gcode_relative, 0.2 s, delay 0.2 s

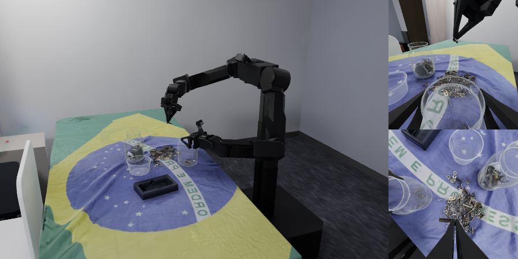R 520 -7 211, 33 35 -88, 72 -69 0, 2. L 456 126 150, 50 -86 -8, -87 -50 1, 73. Camera 985 1688 796, -32 -88 -34, -94 34 0

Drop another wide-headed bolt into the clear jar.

T1 G91 G1 X-17.8 Y40.2 Z-16.5 A1.8 B-2.3 C0.4 S0.0
T2 G91 G1 X0.0 Y0.0 Z0.0 A0.0 B0.0 C0.0 S66.2
